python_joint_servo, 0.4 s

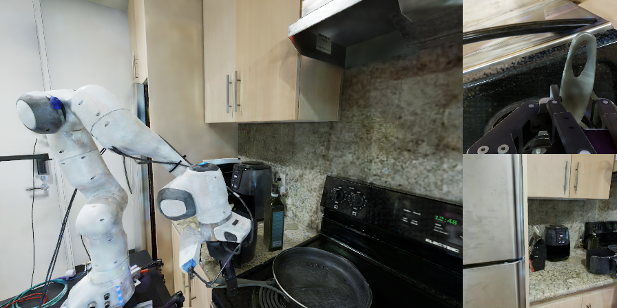R joints -19 -19 -42 -153 -10 149 -30, 243 -379 126, 17 -9 -98, 42 91 -1, 28. Camera -43 -743 558, 61 78 -14, 79 -62 0
arm.servo_j([-0.340, -0.324, -0.731, -2.665, -0.177, 2.593, -0.520])
arm.gripper.move(0.028)

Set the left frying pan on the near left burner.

arm.servo_j([-0.470, -0.475, -0.765, -2.729, -0.287, 2.496, -0.630])
arm.gripper.move(0.000)
